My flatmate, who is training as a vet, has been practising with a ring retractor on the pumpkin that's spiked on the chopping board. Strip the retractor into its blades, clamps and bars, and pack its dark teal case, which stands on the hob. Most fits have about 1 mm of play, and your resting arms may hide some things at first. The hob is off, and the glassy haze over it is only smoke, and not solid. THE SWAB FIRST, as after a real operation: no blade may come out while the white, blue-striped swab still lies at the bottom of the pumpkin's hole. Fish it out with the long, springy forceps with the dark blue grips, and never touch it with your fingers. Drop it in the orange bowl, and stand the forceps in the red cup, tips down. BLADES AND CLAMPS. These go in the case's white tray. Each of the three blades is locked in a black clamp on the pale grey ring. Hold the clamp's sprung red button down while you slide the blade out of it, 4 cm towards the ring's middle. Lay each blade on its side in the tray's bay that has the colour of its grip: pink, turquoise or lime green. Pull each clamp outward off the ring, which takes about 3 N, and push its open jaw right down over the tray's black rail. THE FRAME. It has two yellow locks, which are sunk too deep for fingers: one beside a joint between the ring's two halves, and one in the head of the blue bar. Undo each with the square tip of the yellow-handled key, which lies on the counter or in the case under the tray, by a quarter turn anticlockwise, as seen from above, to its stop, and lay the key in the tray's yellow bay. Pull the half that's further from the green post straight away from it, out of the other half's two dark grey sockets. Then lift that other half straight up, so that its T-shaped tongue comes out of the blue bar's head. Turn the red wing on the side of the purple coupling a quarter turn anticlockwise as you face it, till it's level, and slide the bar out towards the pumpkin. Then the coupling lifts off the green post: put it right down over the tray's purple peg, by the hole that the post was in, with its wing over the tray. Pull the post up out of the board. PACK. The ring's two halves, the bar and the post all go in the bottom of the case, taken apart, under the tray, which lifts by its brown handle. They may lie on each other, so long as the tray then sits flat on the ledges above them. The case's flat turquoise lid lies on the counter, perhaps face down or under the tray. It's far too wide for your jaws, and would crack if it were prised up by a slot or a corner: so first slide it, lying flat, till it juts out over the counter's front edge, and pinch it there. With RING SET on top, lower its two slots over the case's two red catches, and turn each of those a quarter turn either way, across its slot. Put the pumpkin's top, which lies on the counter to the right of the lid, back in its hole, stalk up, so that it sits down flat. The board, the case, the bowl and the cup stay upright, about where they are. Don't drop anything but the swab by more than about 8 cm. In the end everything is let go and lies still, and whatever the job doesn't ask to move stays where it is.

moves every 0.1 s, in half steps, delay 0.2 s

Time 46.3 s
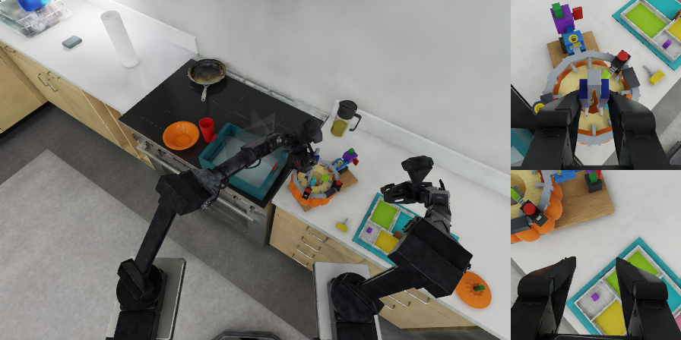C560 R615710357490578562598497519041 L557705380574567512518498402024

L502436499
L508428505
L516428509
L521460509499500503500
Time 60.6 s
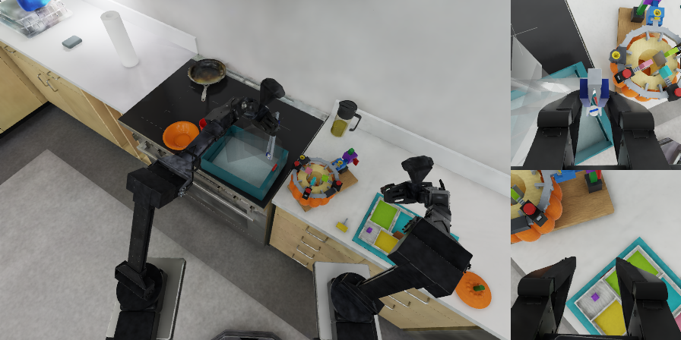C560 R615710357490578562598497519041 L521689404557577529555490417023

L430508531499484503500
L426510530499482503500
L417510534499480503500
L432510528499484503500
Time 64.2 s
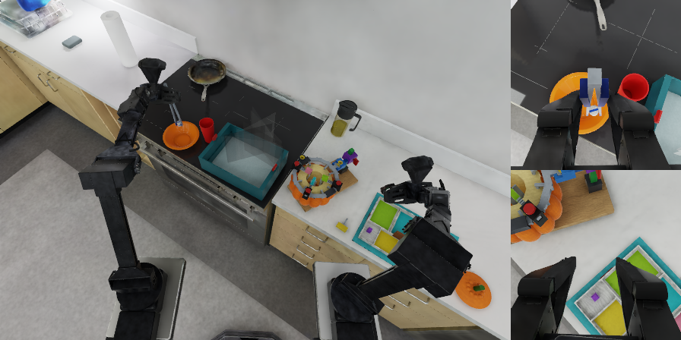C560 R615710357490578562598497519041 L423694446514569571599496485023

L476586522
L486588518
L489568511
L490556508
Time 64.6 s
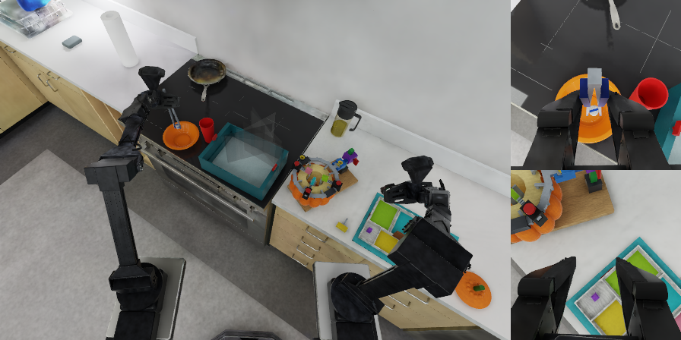C560 R615710357490578562598497519041 L418706451510568573599496489023

L490552508
L490552508
L492548507
L492542507
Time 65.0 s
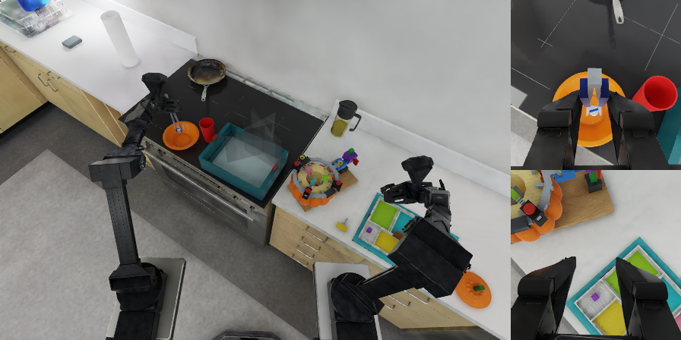C560 R615710357490578562598497519041 L418712452510568573599496490023

L493540505
L493538505
L495536504
L495538504
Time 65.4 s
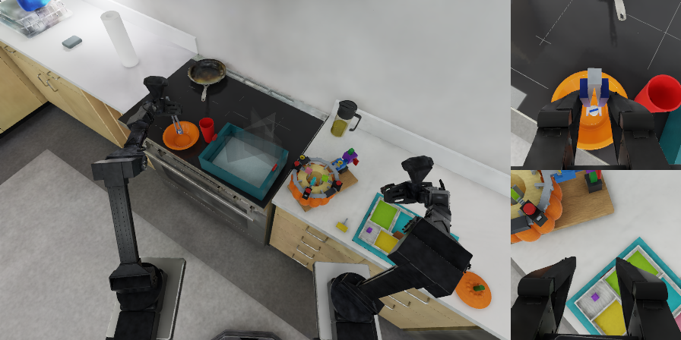C560 R615710357490578562598497519041 L418717453510568573599496490023

L495534504
L493526503
L494522500
L494520500
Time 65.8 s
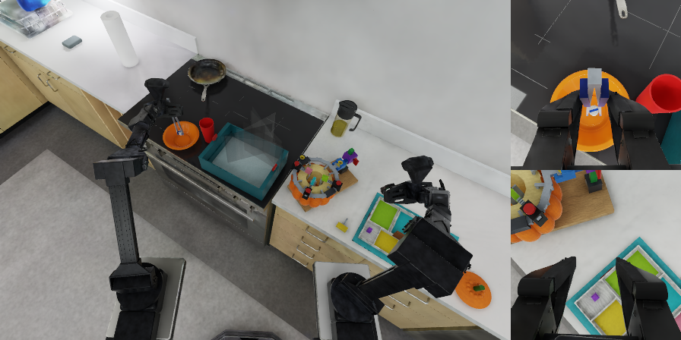C560 R615710357490578562598497519041 L417719454510568573599496490023

L496520500
L493520498
L496516500
L496510500
L496506500
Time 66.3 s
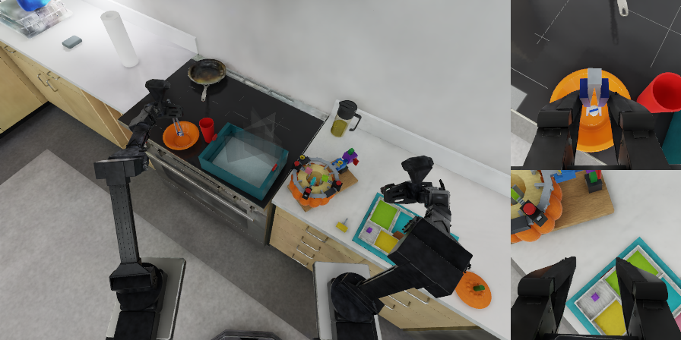C560 R615710357490578562598497519041 L417721454510568572599497490023

hold
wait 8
L498518505
L495528510
L495536508
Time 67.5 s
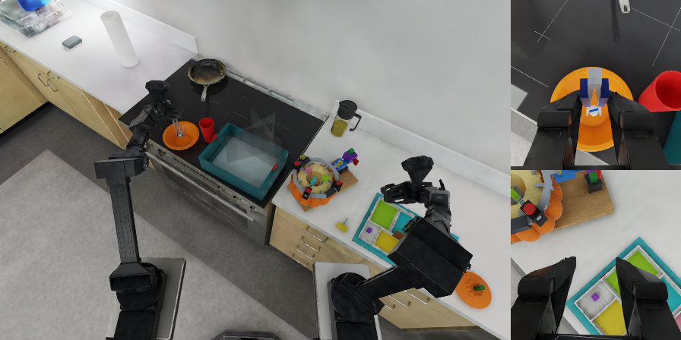C560 R615710357490578562598497519041 L417722454510569572599497490023

L497530508
L498522507
L498516505
L497516503
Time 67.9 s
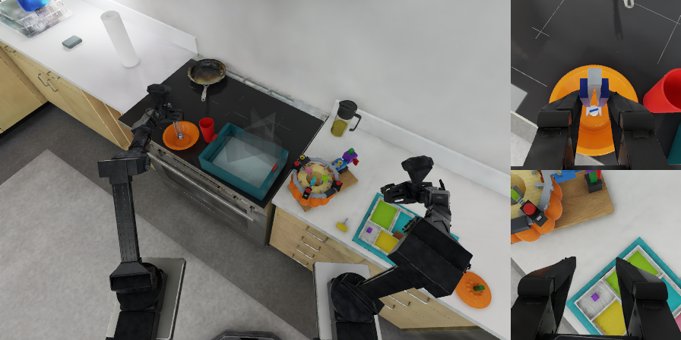C560 R615710357490578562598497519041 L416728455510569572599497489023

L499516503
L499510503
L499510503
L499512503
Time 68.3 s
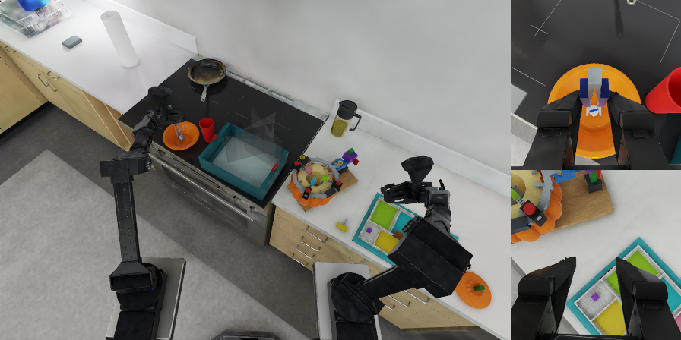C560 R615710357490578562598497519041 L416731455510569572599497489023

L498510501500498500514
hold
L501500502500498500495
L500500500499500498487
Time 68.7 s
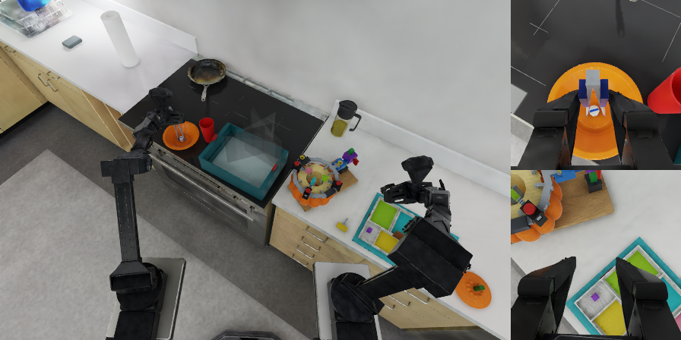C560 R615710357490578562598497519041 L416733456509569572599497490031

L502502499499500498492
L504502499
hold
hold
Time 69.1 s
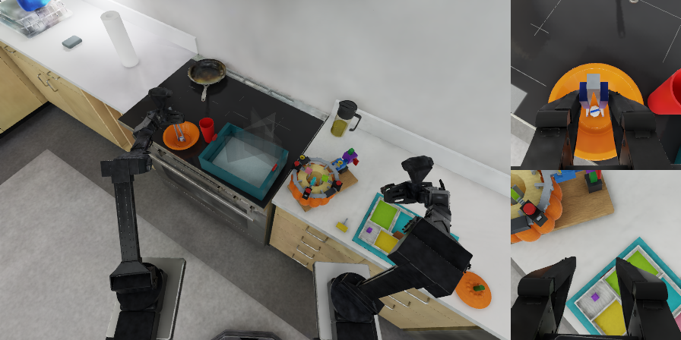C560 R615710357490578562598497519041 L416733456509568572599497490025

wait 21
L500484500
L500470500
L501454502
L501434504
L501404508507500502500
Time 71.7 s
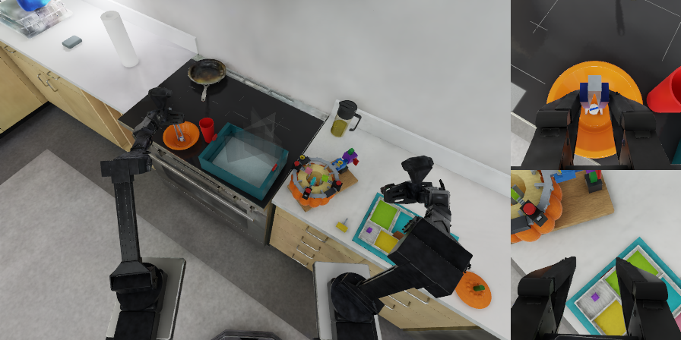C560 R615710357490578562598497519041 L416733455510569571599496490024

L500378511510500503500
L497362510510500503500
L498358505510500503500
L499348492510500503493
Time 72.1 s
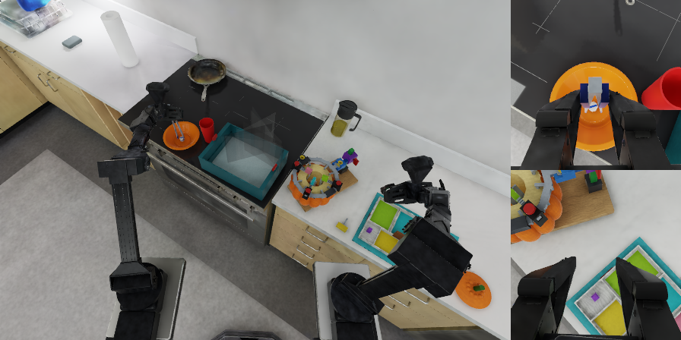C560 R615710357490578562598497519041 L416725454510571570599496491024

L502340478507500502493
L529374487507492502495
L557422498505484502500
L579452506504482505500
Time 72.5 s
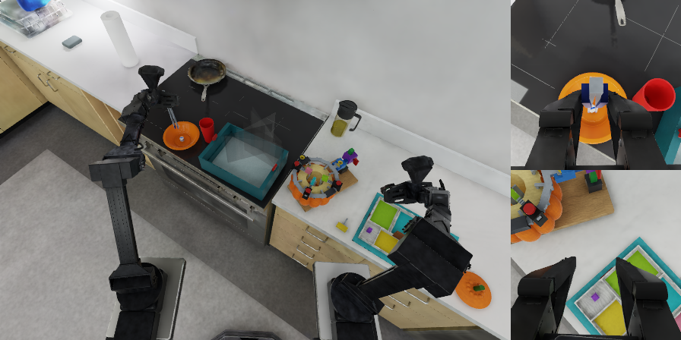C560 R615710357490578562598497519041 L416704453509570571600496492021

L594462516505484507500
L587470520507482506500
L572490520505482507500
L549496516502486506500
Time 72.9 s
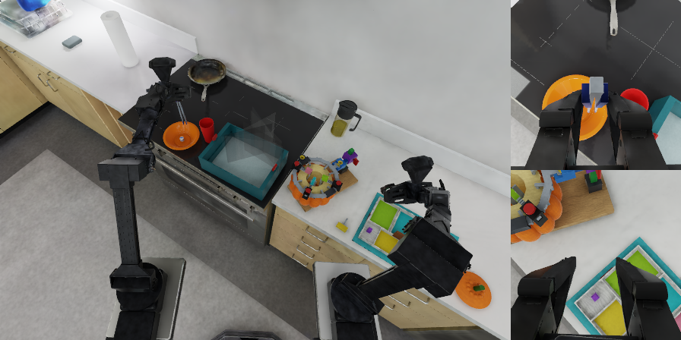C560 R615710357490578562598497519041 L429698453500570571600495505020

L538492516502488506500
L531492514502488506500
L533492513503490503500
L531492509503492503500
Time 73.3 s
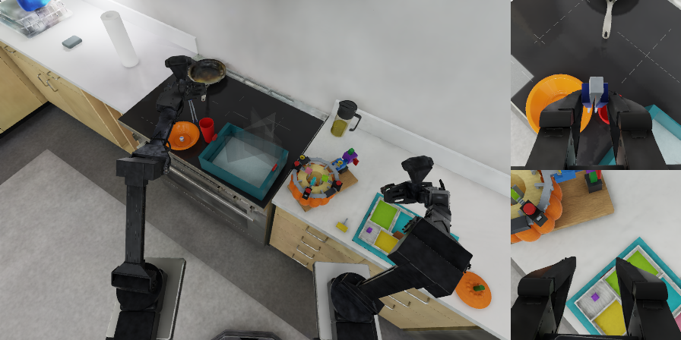C560 R615710357490578562598497519041 L438699456492570571599497514020

L529490508503494503500
L520490507503496503500
L515488507503496503500
L514488508
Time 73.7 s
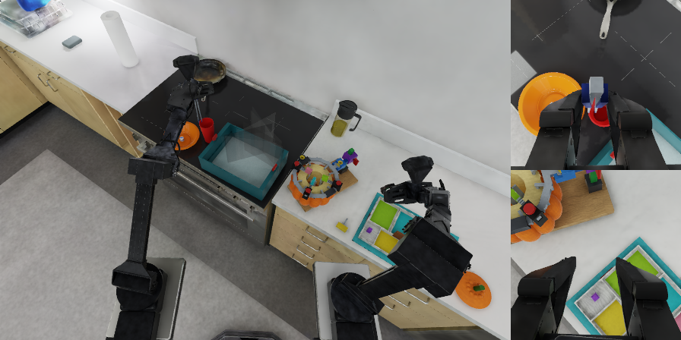C560 R615710357490578562598497519041 L444700457487571570598498520020

L514488508503496503500
L515488507503494501500
L514488503
L507486502
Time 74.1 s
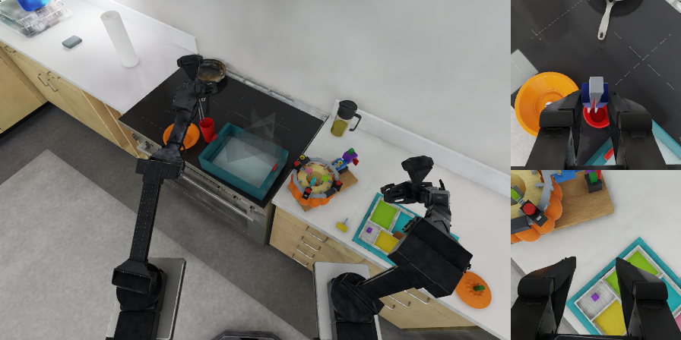C560 R615710357490578562598497519041 L447701458485570569597498523020

L501482504
L500484504
L498486505
L497486503
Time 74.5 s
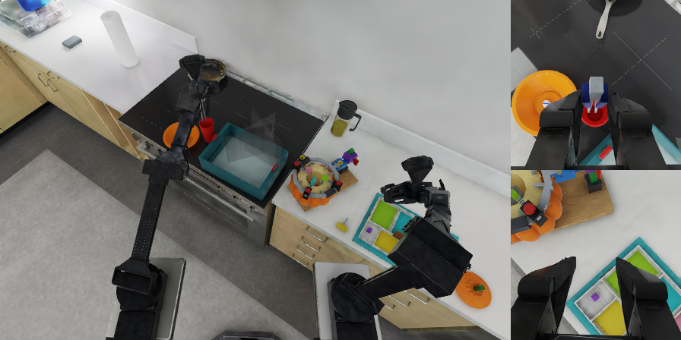C560 R615710357490578562598497519041 L448701458485571569597498524020

L497490503
L499494503
L501496502
hold
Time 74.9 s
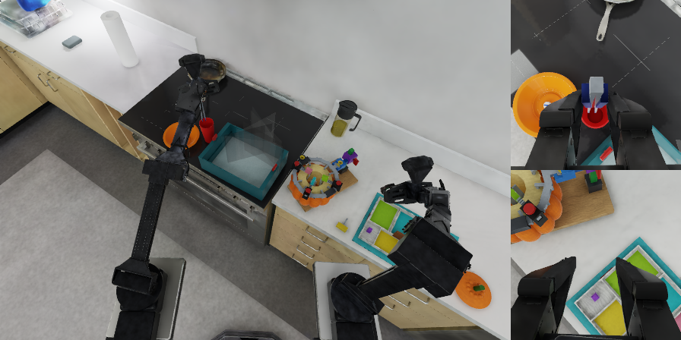C560 R615710357490578562598497519041 L448699458484570570597498524020

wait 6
L502504499500504500500
L502506499499506498500
L502512499497512499500
L499514498497516497500
L496502501500522496500
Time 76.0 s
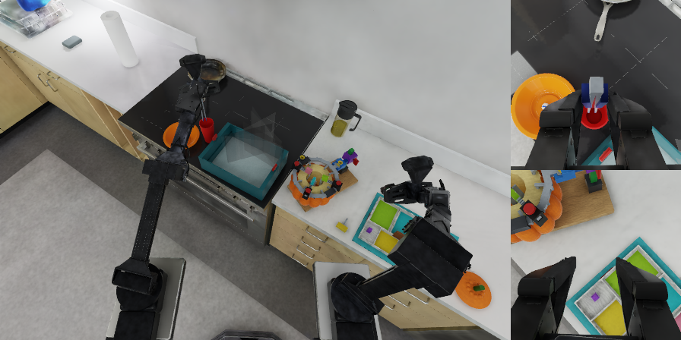C560 R615710357490578562598497519041 L449702459486570570598498522020

L488504502500524494500
L484526502498518494500
L485542501498510494500
L490552502499506496500
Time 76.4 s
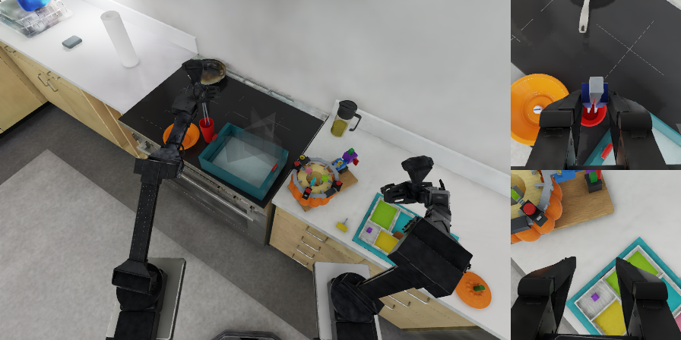C560 R615710357490578562598497519041 L451707459497572570600497508020

L494556502497506499500
L494566502
L489576500494502500500
L487566499
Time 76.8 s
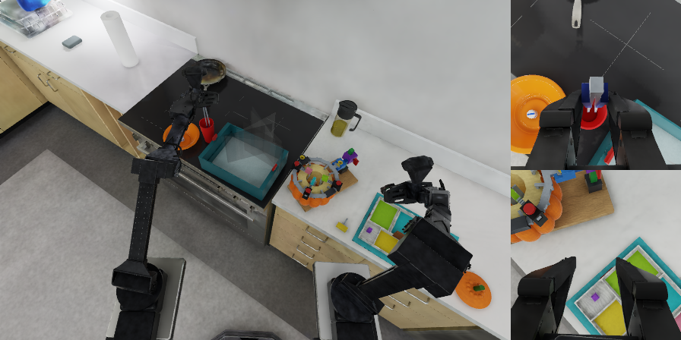C560 R615710357490578562598497519041 L451713459502571570600495503020

L484558497
L486550497496502500500
L488544496
L488542496
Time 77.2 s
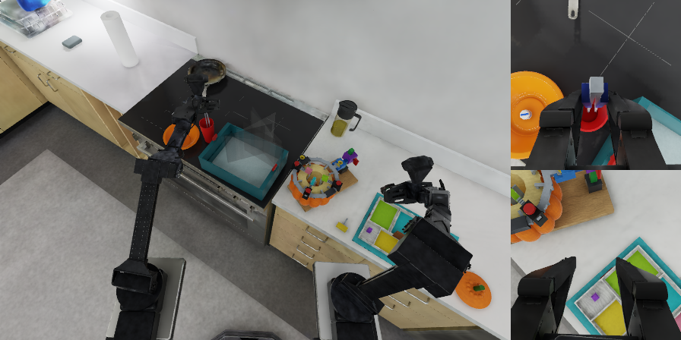C560 R615710357490578562598497519041 L451722460503572569600495501020

L486536497
L486532497
L486530497
L488532496
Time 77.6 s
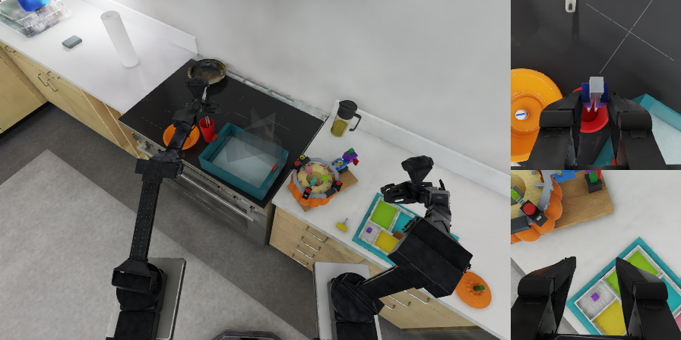C560 R615710357490578562598497519041 L451728460504573569600494500020

L488530496
L487524494
L487520494
L487516494
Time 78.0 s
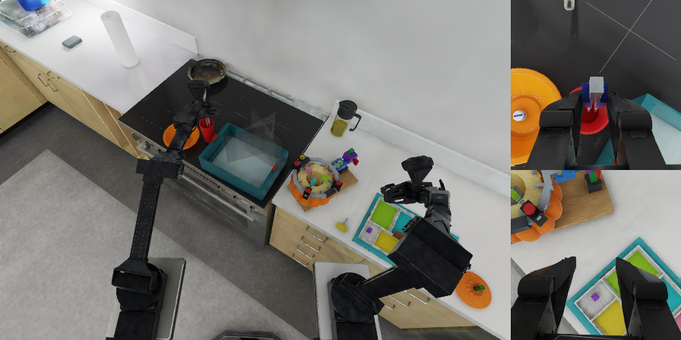C560 R615710357490578562598497519041 L451730460504572569600494500020

L488514496
L487514494
L488512496
L492508497
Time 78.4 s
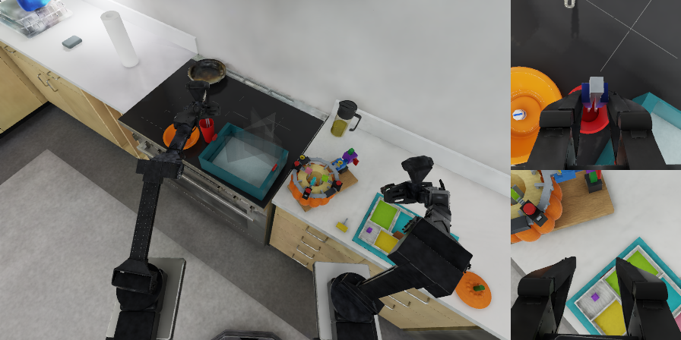C560 R615710357490578562598497519041 L450731460504573568600495500020

hold
hold
hold
hold
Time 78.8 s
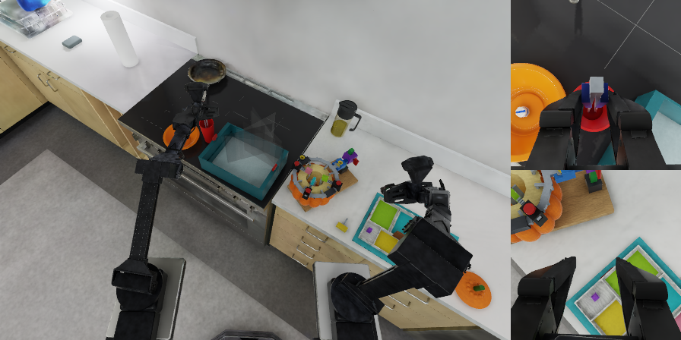C560 R615710357490578562598497519041 L449733459503574568600495501020

R472508511501488502500 L501498502500500500540
R443518519499476503500 L501496502500500500540
R432522524498472505500 L501498502500500500537
R428524525498470505500 L501490474500500500517
R432524524498470505500 L503480445502500499506
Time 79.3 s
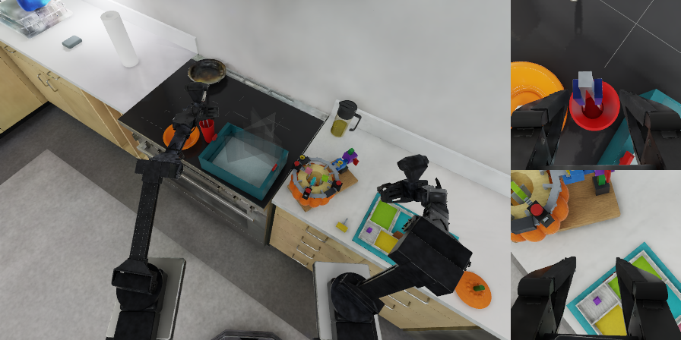C560 R611711359486578561597498526041 L449733459503574567600495501059

R430522524498470505500 L504462426
R451514518500480504500 L507454450504502500500
R455510522501478504500 L519464448
R449514524501474504500 L529474435499504503500
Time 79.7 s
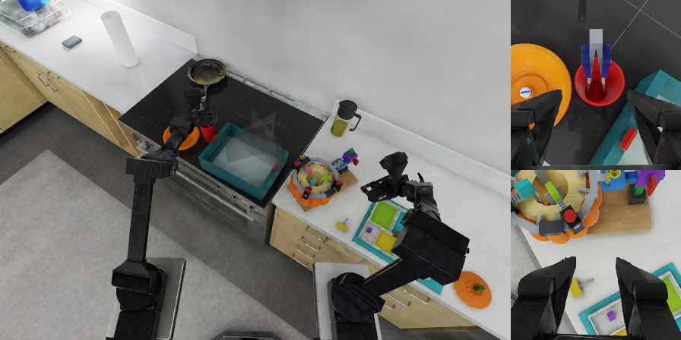C560 R599715362473578556591501542041 L447732451503574567600494502070

R436516529501470504500 L536466426
R430516531501468504500 L553470431497506503492
R432516530501470504500 L564476437495506504492
R434516529501470504500 L572484441493506505495
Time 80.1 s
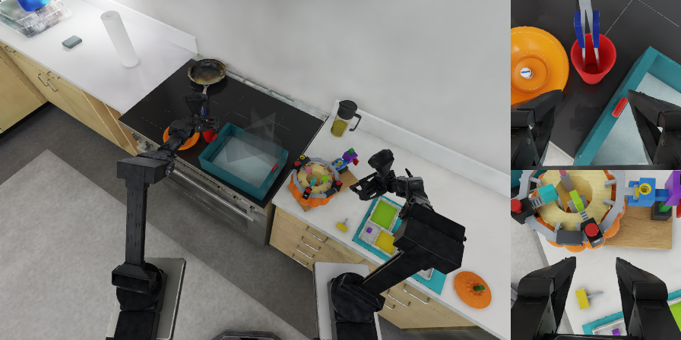C560 R589718365463578551583503555041 L451729440502575566600495502068

R454508520501480504500 L551488459497504503500
R454508520503478503500 L551488459498504505493
R447512524503474503500 L551488453496504506493
R434516529504470505500 L563486446496504506500
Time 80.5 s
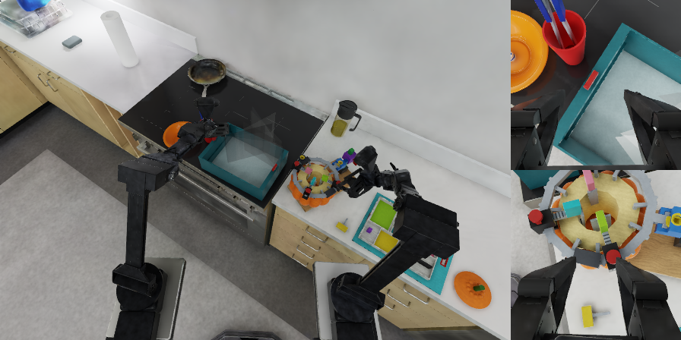C560 R579721369454577545574505567041 L461728431503577563600497500061

R452510520503478503500 L551490459498504505500
R452508520505480502495 L552490457498506505493
R445510523505476502495 L551490453498504505493
R433514527506472504500 L562488444498504507500
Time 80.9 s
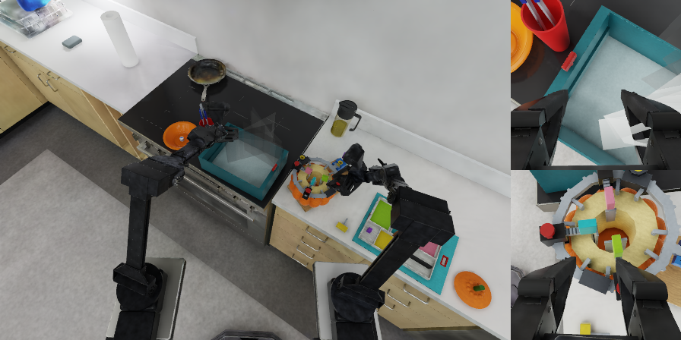C560 R570724372446575538563505577040 L470727424502579562600499498055

R448508522503478503500 L550490457500506506500
R475502512503490501500 L552492457502506506493
R494496507 L552492452502504506493
R498494505 L560490445502506506500
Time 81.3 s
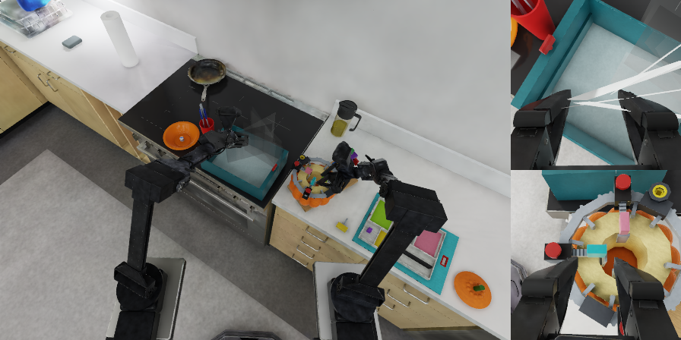C560 R561726375441574532553505585037 L479727417501579561600502496048

R500494504 L550488457502508506500
R500496504 L548490458502506506493
R500496504 L549490454504504505493
R499496503 L559490446505506507500
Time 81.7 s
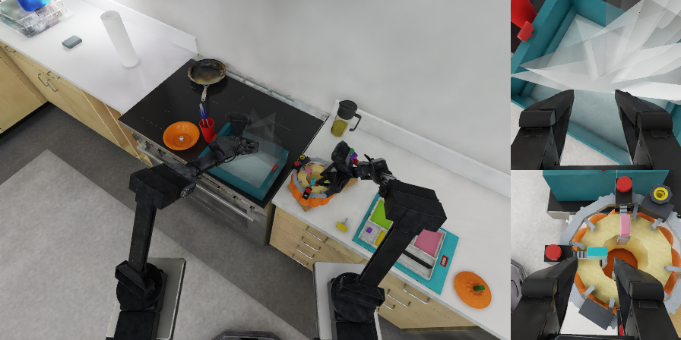C560 R561726375441574532552505585037 L489726410501579562600504494042

L550492457504508505500
L549492456504506505493
L549490454506504504493
L559492446508506505500
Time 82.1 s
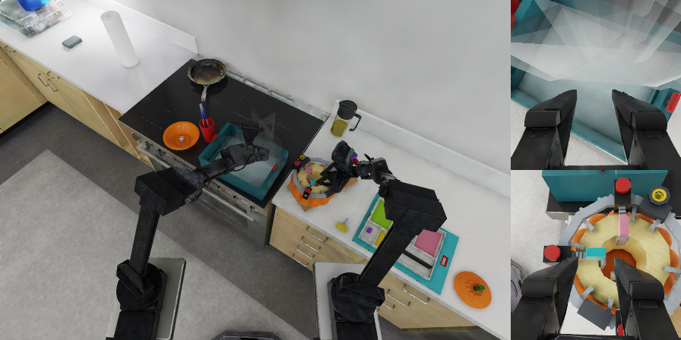C560 R561726375441574533552504585037 L497726403501577563599506491035

L548492456506508504500
L548492456508508503493
L547492454510506503494
L557490446510506505500
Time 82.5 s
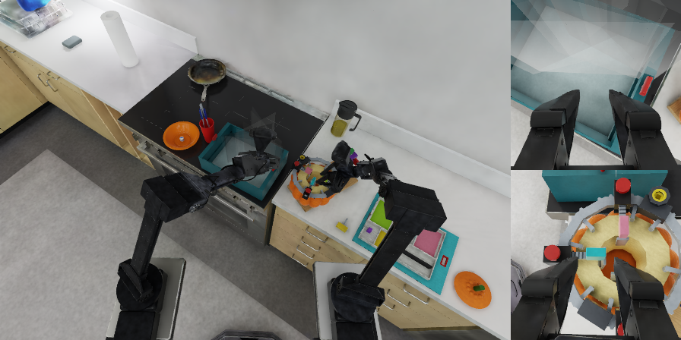C560 R561726375441574533552504585037 L506725396502575566599508489031

L548492456508508503500
L546496457508506503493
L548498456510506503493
L557500446511506502500
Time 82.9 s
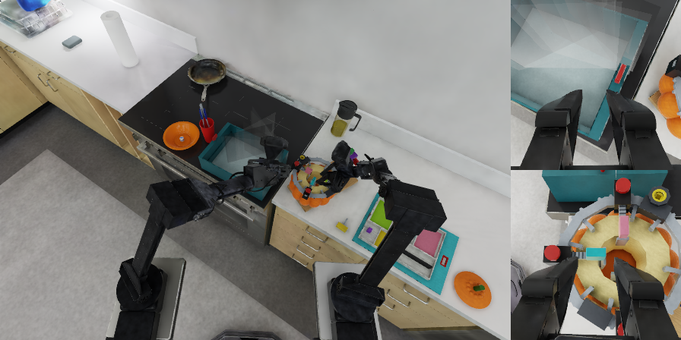C560 R561726375440573533552504585037 L515723388504572570599508486024

L546504457510508503500
L546508457510508503493
L550508457511506500493
L559508448513506499500
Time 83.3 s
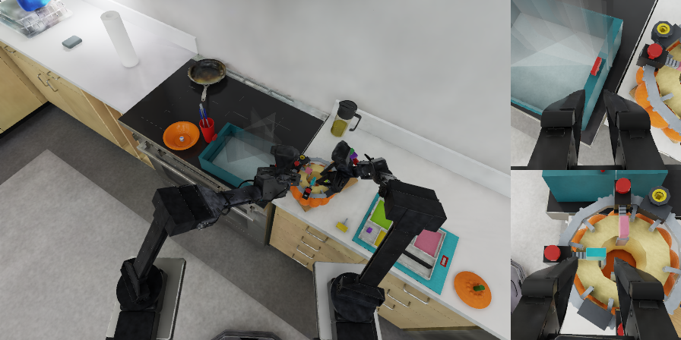C560 R561726375440573533552504585037 L524722381507567574598508483017

L548504458511506500500
L548502458512508498500
L552502457514506497500
L561502451515508494500
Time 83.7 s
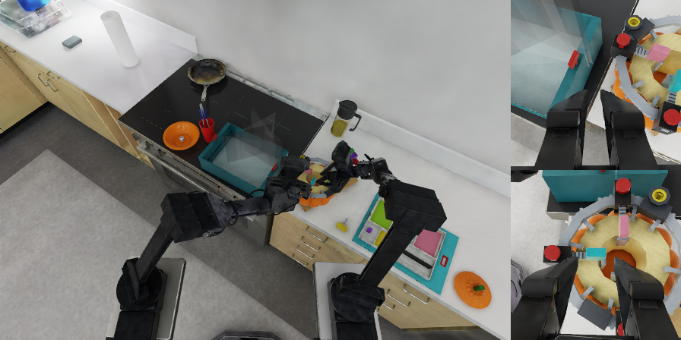C560 R561726375440573533552504585037 L532722374510563577598507481012

L550504457512508498500
L553504459511508496488
L552506463512506493488
L554504462514506492500
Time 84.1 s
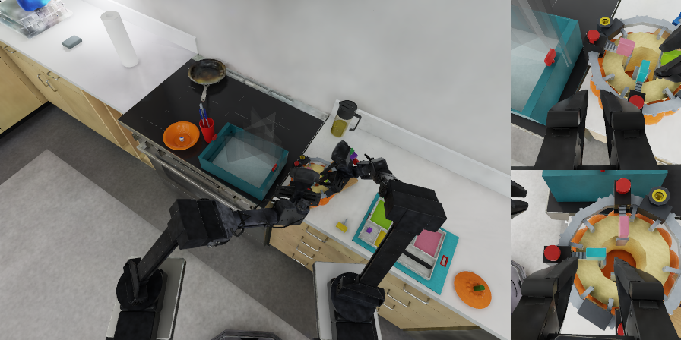C560 R561726375440573533552504585037 L542721366517557581597504477008

L550504462513506495500
L537510484510506498500
L522516507506502500500
L513518518
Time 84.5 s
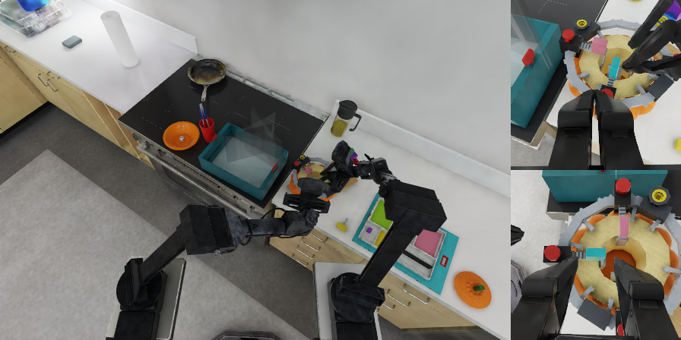C560 R561726375440573533552504585037 L550722361522551583597500475000

L508516521
L506516521
L505512518
L506514515
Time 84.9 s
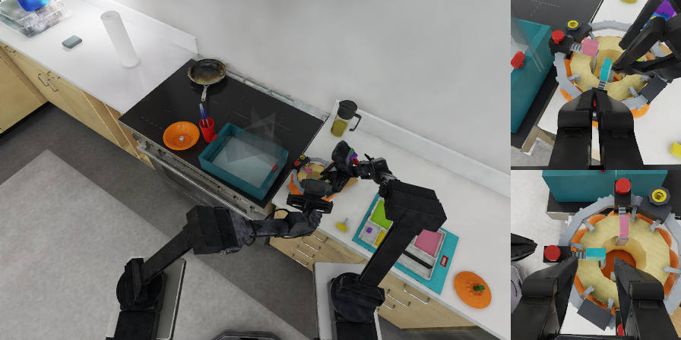C560 R561726375440573533552504585037 L552724363523549584597499474000

L506512515
L505512513503502503500
L502508510
L500506504
